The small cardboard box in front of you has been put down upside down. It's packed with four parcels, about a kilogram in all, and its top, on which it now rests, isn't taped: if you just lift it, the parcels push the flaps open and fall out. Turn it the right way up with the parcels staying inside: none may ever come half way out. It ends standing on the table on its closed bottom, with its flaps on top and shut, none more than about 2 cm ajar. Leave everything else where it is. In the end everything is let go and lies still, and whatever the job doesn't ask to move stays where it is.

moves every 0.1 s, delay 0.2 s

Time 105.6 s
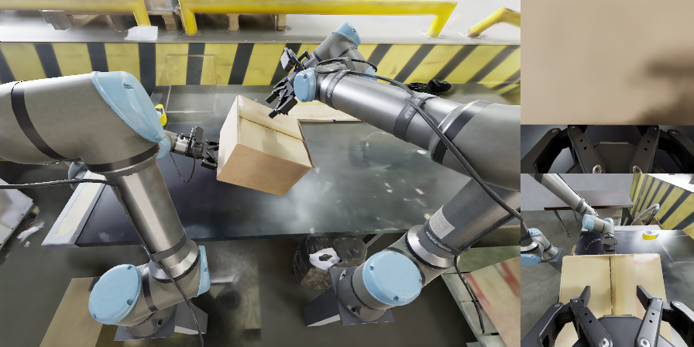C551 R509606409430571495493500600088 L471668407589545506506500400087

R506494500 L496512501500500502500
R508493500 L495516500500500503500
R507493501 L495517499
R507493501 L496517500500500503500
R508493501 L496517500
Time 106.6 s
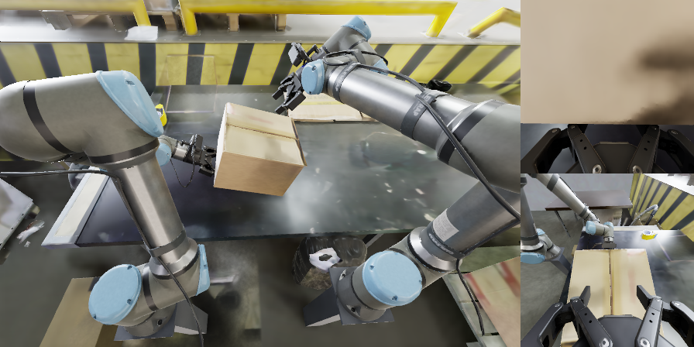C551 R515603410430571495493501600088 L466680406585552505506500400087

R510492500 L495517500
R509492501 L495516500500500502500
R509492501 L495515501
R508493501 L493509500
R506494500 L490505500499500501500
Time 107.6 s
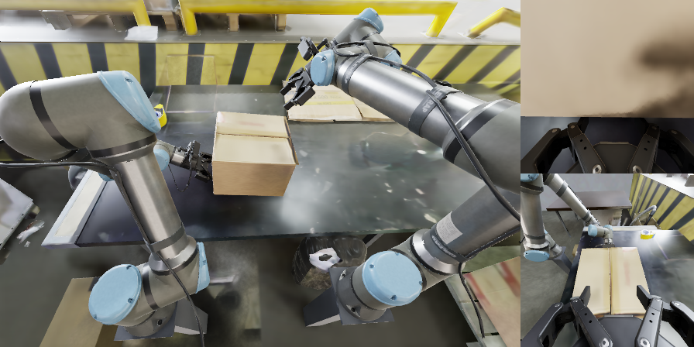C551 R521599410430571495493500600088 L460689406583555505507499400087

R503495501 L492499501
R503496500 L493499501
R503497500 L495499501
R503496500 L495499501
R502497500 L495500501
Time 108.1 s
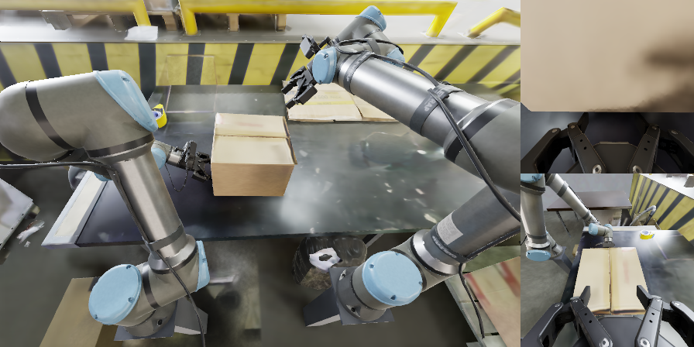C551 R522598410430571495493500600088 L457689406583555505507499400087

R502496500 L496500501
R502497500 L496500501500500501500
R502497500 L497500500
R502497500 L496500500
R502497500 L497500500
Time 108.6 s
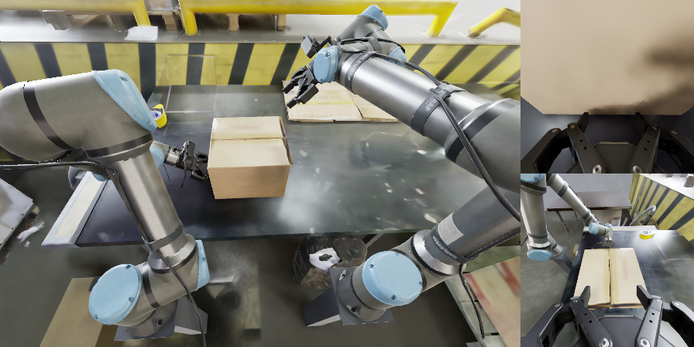C551 R523598410430571495493500600088 L455689406583556505507499400087

R501497500 L497500501
R501498500 L497499501
R501498500 L497499501
R502499500 L497500500
R501499500 L497500501
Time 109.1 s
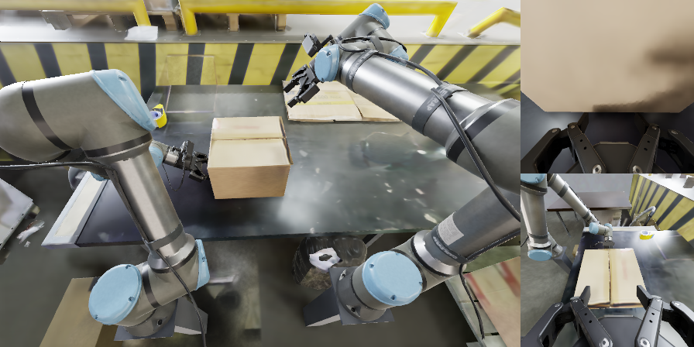C551 R523597410430571495494500600088 L454688405583555505507499400087

R501499500 L496500501
R501499500 L497500501
L497500500
hold
hold
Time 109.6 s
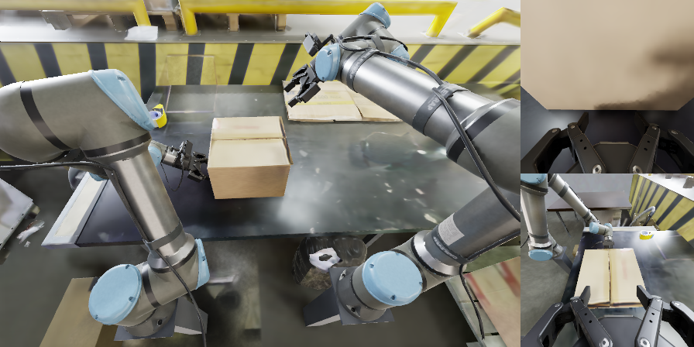C551 R524596410430571495494500600088 L453689405583556505507499400087

hold
hold
R503496501 L496495501
R505492501 L493490500
R506489501 L490487500
R506490500 L490487500
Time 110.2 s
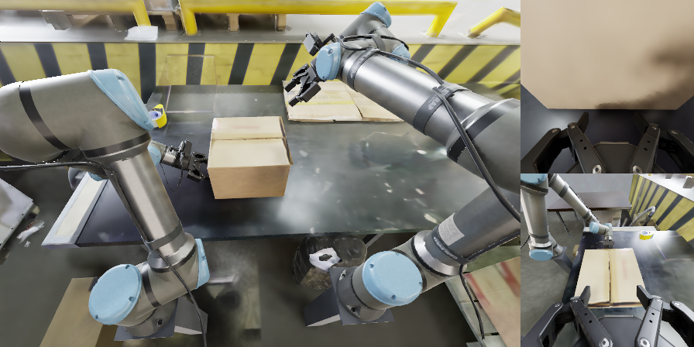C551 R525595410430571495494500600088 L451686405583556505507499400087

R506490500 L489487500
R506490500 L490487500
R506489500 L490487500
R506489500 L490487500
R504492500 L492491500
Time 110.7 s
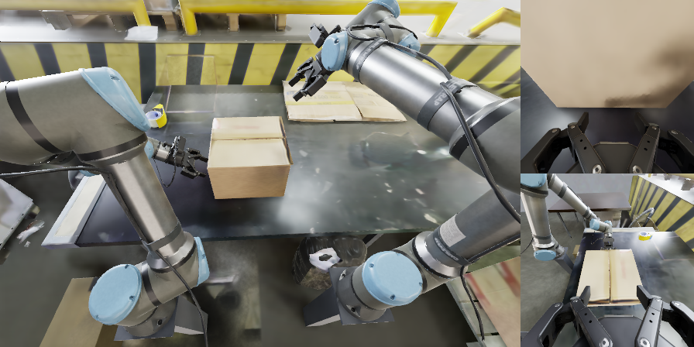C551 R528590411430571495494500600088 L446680405583556505507499400087

R502497500 L496496500
hold
hold
hold
hold
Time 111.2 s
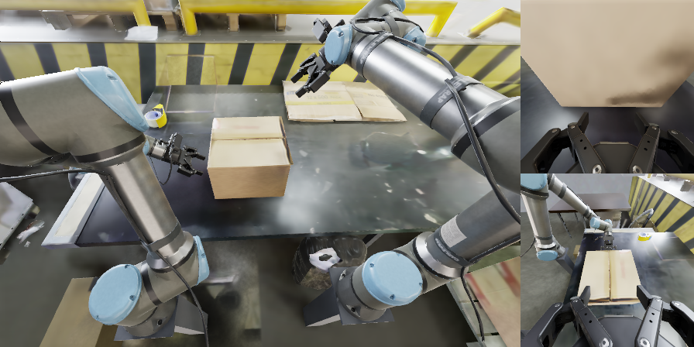C551 R529588411430571495494500600088 L445679405583556505507499400087

hold
hold
hold
hold
hold
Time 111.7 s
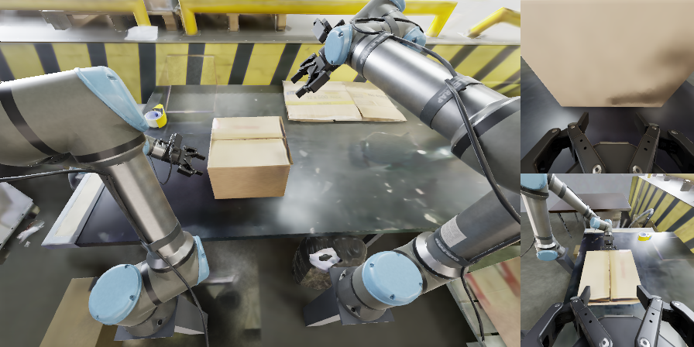C551 R529588411430571495494500600088 L445679405583556505507499400087

hold
hold
hold
hold
hold
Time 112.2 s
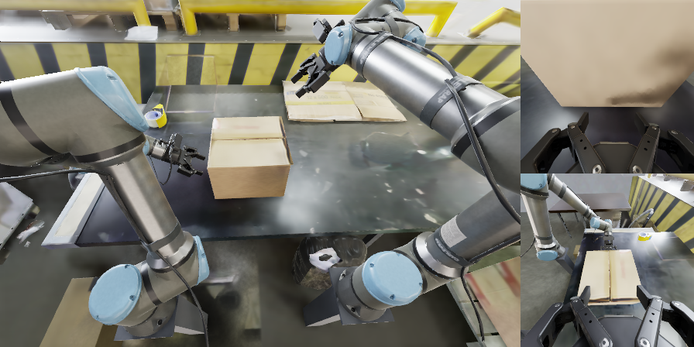C551 R529588411430571495494500600088 L445679405583556505507499400087

done
